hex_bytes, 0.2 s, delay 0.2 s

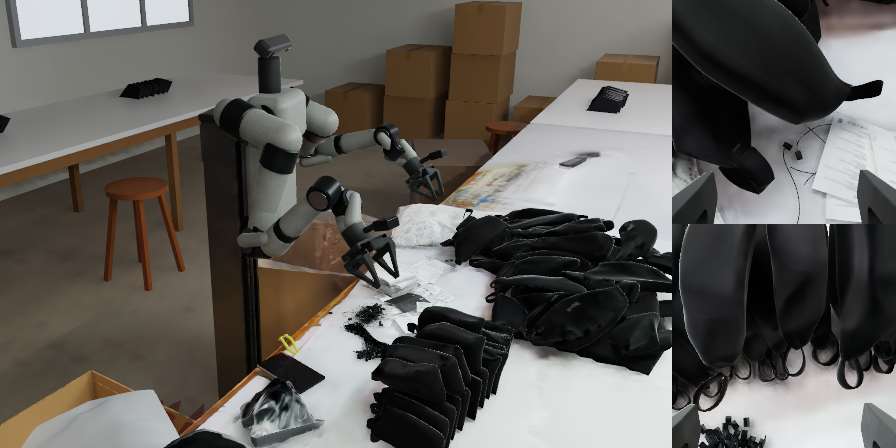R 108 644 1422, 55 70 -46, -64 0 -77, 66. L 307 664 2076, 61 68 -42, -51 -7 -86, 58. Base. Camera 861, 0 34 94, 100 0 0

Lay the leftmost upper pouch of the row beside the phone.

8008008008008008003F180080080080080080056A88880A805
